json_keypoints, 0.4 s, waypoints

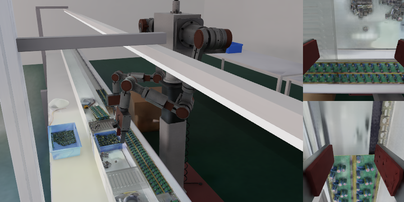R 261 -482 30, 0 1 -100, -100 3 0, 45. L 415 198 174, 15 -1 -99, -3 -100 1, 84. Base. Camera 756 1537 886, -34 -87 -34, -93 36 0
{"right": {"points": [260.8, -483.1, 149.9, 293.6, -483.0, 30.0, 228.5, -481.0, 29.9]}, "left": {"points": [396.7, 199.6, 292.2, 413.0, 146.4, 173.9, 416.3, 250.3, 173.3]}, "base": [0.0, 0.0, 0.000]}

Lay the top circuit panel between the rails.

{"right": {"points": [281.6, -493.4, 214.5, 313.3, -490.6, 94.5, 249.7, -494.0, 94.5]}, "left": {"points": [396.9, 199.7, 292.3, 413.1, 146.3, 174.1, 416.4, 250.2, 173.3]}, "base": [-0.1, 0.0, 0.000]}
